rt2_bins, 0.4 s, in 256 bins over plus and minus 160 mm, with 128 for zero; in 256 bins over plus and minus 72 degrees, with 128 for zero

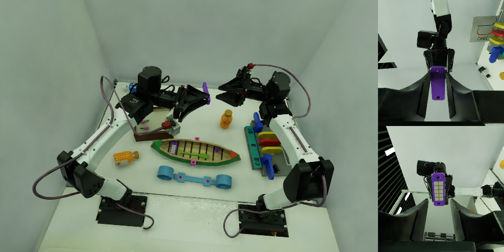R 303 -65 442, 13 99 7, 1 7 -100, 41. L 254 -9 446, -14 -99 -8, 2 8 -100, 27. Camera -195 21 944, 56 2 -83, 7 -100 2

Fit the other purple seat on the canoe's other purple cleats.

0 127 131 129 128 128 127 134 128 128 127 128 127 128 255
